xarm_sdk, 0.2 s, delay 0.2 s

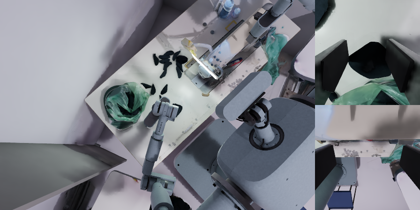R 313 -418 313, 0 -1 -100, -2 -100 1, 88. L 367 134 63, -1 0 -100, -17 99 0, 50. Camera 257 237 1312, 12 -12 -99, -69 -73 0
right.set_servo_cartesian([313.0, -418.4, 312.5, 179.4, 0.1, -1.1])
right.set_gripper_position(847)
left.set_servo_cartesian([366.9, 133.6, 63.1, 179.8, -0.7, -170.4])
left.set_gripper_position(481)

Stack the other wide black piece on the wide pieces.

right.set_servo_cartesian([313.0, -418.4, 312.5, 179.4, 0.0, -1.1])
left.set_servo_cartesian([358.9, 120.2, 56.6, 179.3, -0.7, -174.5])
left.set_gripper_position(443)
